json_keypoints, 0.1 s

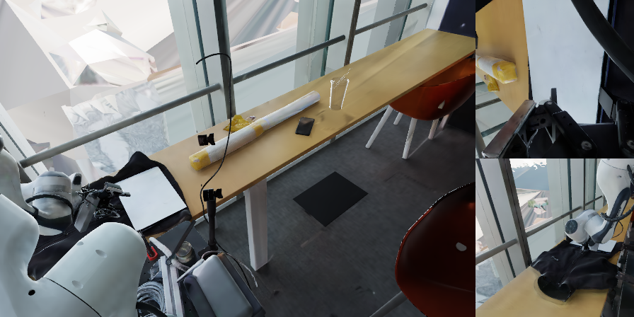R 574 -123 53, 1 -77 -64, 1 64 -77, 58. Camera -299 -121 863, 65 -39 -66, -57 -82 -7
{"arm": {"points": [572.7, -30.7, 129.5, 573.8, -147.7, 82.7, 574.8, -98.2, 23.0]}}

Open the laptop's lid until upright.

{"arm": {"points": [567.7, -37.4, 144.9, 570.9, -154.9, 99.3, 569.8, -106.2, 39.3]}}
